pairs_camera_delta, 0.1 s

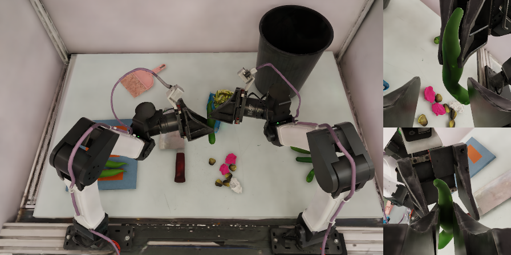R 63 -43 918, -98 -17 13, 17 -26 95, 14. L 48 -8 941, 97 -23 9, 17 38 -91, 59. Camera 968, -2 -51 -86

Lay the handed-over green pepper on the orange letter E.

R: position x=-11 y=-7 z=+3 rotation rx=+2.0 ry=-0.4 rz=+2.6 grip=-14 | L: position x=+0 y=+1 z=+0 rotation rx=+0.1 ry=+0.0 rz=+0.2 grip=+1
